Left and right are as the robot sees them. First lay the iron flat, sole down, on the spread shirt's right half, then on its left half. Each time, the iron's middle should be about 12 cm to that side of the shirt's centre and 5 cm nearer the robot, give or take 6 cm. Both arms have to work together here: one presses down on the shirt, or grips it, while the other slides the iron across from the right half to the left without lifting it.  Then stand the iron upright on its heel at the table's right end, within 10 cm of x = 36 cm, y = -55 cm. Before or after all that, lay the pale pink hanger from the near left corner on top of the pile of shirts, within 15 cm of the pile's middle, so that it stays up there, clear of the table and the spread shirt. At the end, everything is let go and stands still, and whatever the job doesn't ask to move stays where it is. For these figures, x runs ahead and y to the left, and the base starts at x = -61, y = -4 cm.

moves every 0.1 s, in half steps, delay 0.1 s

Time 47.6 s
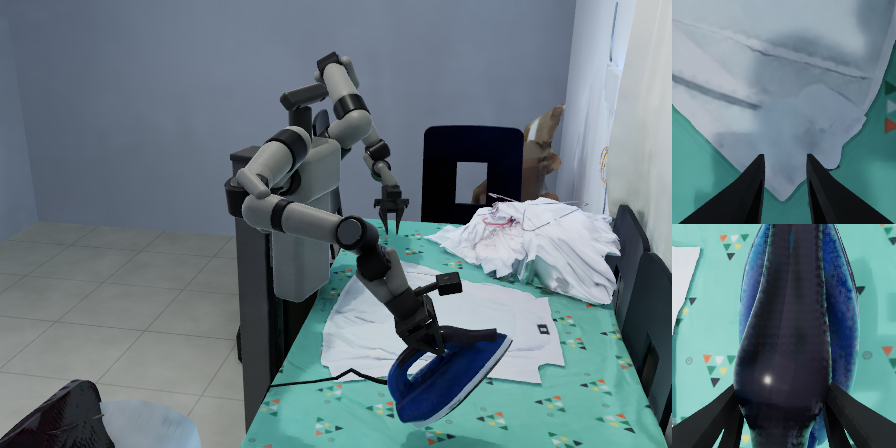C520 R549667551561579507499510400046e456612606 L541692759501584445400500499026e498575791

R518490483495502496490
R500500500500500500490
R500500500
hold
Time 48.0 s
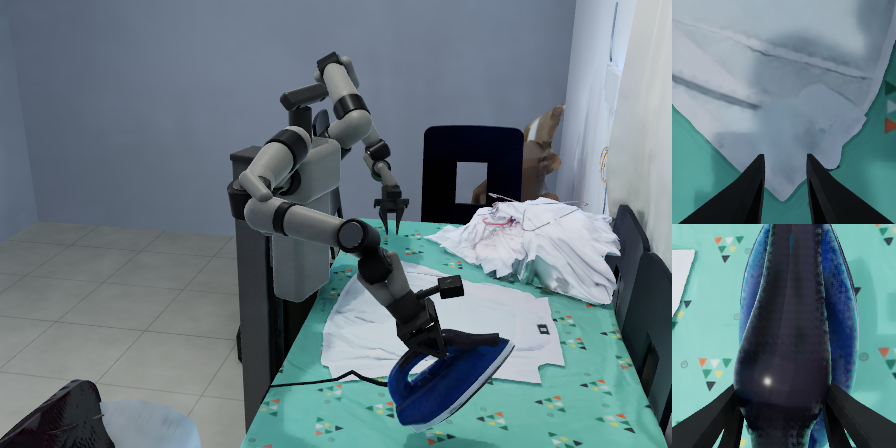C520 R549668550562578507498510401046e457613605 L541692759501584445400500499026e498575791

R504500498
R504498498
R503498496
R503498496
R489504497496502493490
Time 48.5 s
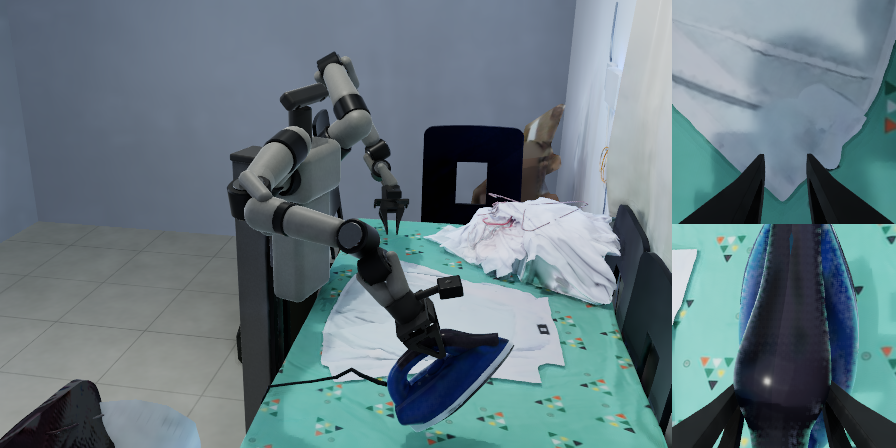C520 R549668550562578507498511401046e456613605 L541692759501584445400500499026e498575791

R476510497494504485490
R461520499494504481490
R449530494495504482490
R443534497497504479490
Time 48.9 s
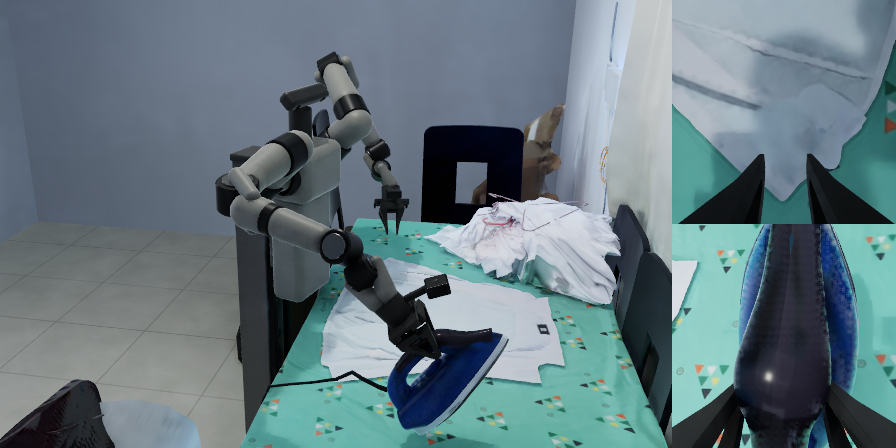C520 R546669550571570504498507400046e449611606 L541692759501584445400500499026e498575791

R438538500498504476490
R428542503498504471490
R419544501498504467490
R414546501499504464490
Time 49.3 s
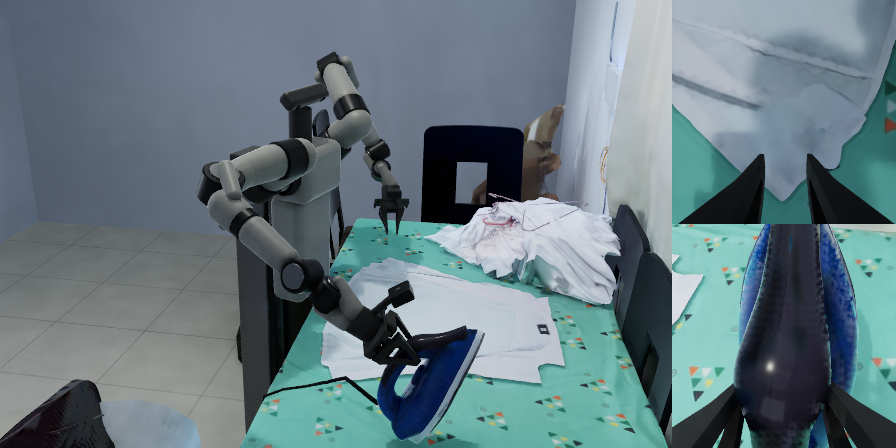C520 R536672550585553501499503400046e441608609 L541692759501584445400500499026e498575791

R413544504500504463490
R417548507501502465490
R414554506500504466490
R417560507501504468490
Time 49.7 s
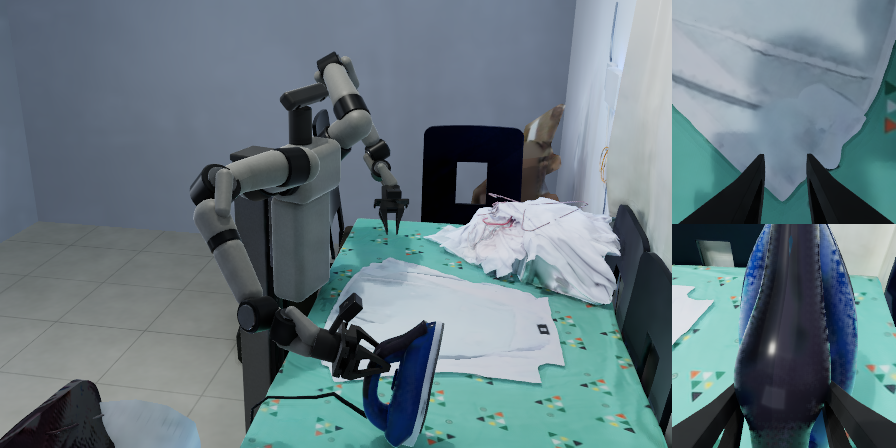C520 R523676551597525500500500400046e439611609 L541692759501584445400500499026e498575791

R422568508503502469490
R437566509505502479490
R448562510505502488490
R468552513507500496490
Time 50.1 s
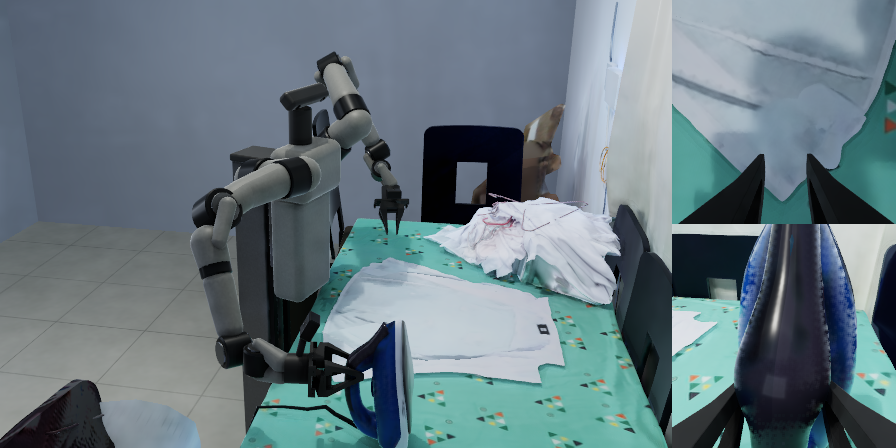C520 R512680551600502499499497400046e439622608 L541692759501584445400500499026e498575791

R476544511506502503490
R483538511508502507490
R484538513508500507490
R482538512507500508490
R482538512507500508490
R486534512507500505490
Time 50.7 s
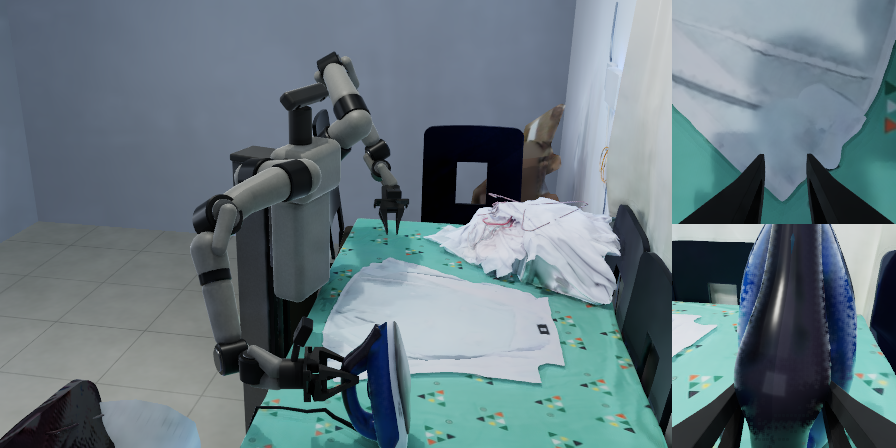C520 R511681551600499499499497400046e439625608 L541692759501584445400500499026e498575791

R488530511507500505490
R494522510505500504490
R495520507505500504490
R496520509505500504490
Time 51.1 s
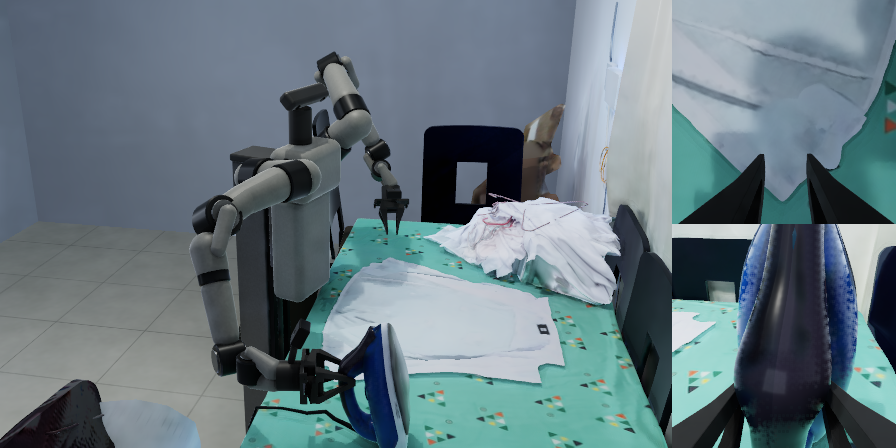C520 R509683551600499498498497400045e439625608 L541692759501584445400500499026e498575791

R496518509505498504490
R496518509505498504490
R498516508
R498516508
R512516500
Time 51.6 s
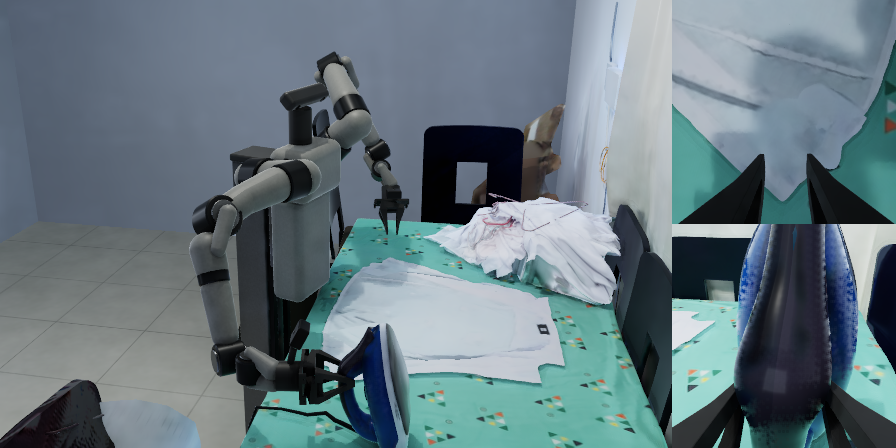C520 R509683550600500497497497400045e439626608 L541692759501584445400500499026e498575791

R524516494
R542512489
R548508483
R549506482
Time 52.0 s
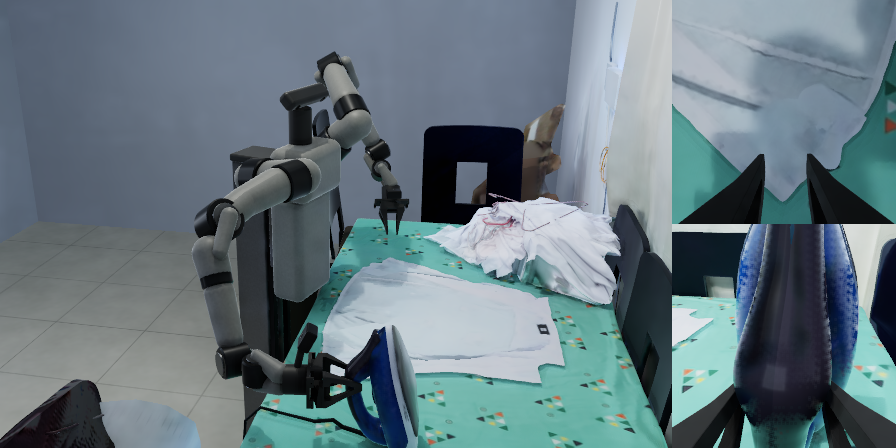C520 R513684548600502499499498400045e440627608 L541692759501584445400500499026e498575791

R548506483
R500500500500500500490
R500500500500500500490 B500500500
R511496492
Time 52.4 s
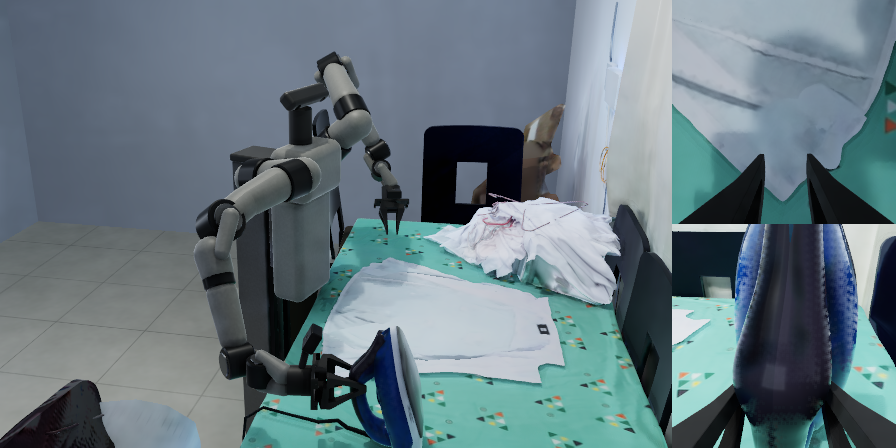C520 R514684548600502498498498400045e441628608 L541692759501584445400500499026e498575791

R506494494
R504494498
R504496498
R508494493
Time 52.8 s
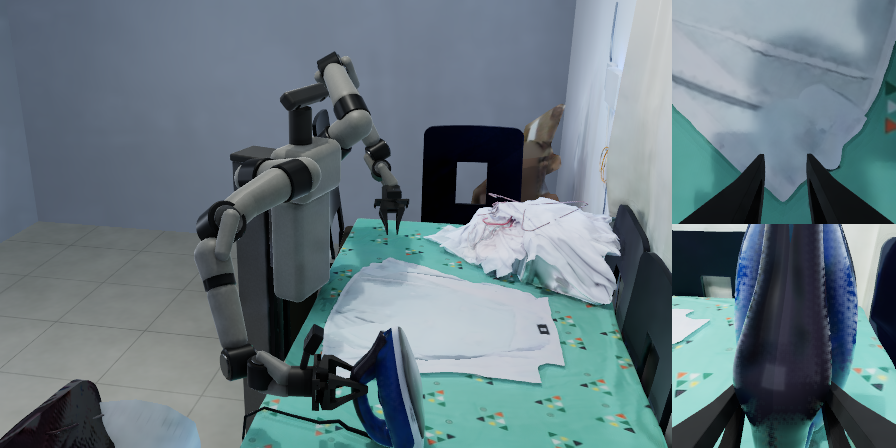C520 R515684548600502499499498400045e441629608 L541692759501584445400500499026e498575791

R513494491
R518498490
R514498492
R513498495
